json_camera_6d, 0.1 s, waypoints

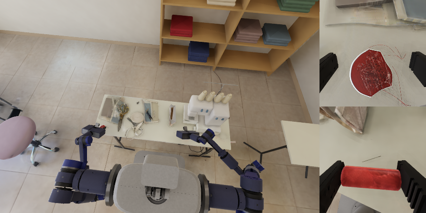R 171 206 1270, -38 -6 92, 92 5 38, 47. L -497 171 1316, 17 -22 96, 96 25 -11, 68. Camera 1312, 2 -44 -90
{"right": {"position": [0.171, 0.206, 1.270], "rotation": [0.070, -0.997, -0.034, 0.922, 0.052, 0.383], "gripper": 0.047}, "left": {"position": [-0.497, 0.171, 1.316], "rotation": [0.214, -0.944, -0.253, 0.962, 0.249, -0.113], "gripper": 0.068}}

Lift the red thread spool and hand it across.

{"right": {"position": [0.174, 0.200, 1.257], "rotation": [0.070, -0.997, -0.045, 0.901, 0.044, 0.431], "gripper": 0.044}, "left": {"position": [-0.497, 0.171, 1.317], "rotation": [0.216, -0.942, -0.257, 0.962, 0.251, -0.108], "gripper": 0.068}}
